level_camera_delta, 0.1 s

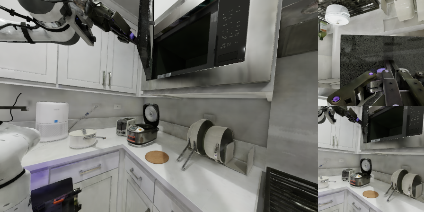R -101 -228 399, 87 45 19, -21 -2 98, 0. Camera 424, 0 3 100, 100 -7 0

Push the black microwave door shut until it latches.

R551494507498493500500
